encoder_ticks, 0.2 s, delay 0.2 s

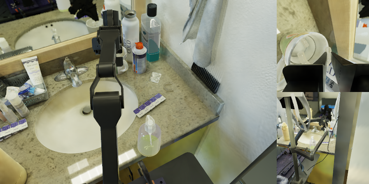R joints -25 141 130 -32 0 -90, 590 -281 130, 66 -31 -68, 62 -29 73, 6. Camera -125 -12 725, 56 -30 -77, -48 -88 -1
1759,3650,3525,1684,2045,1021,6

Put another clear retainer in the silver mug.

1759,3683,3541,1670,2045,1021,20
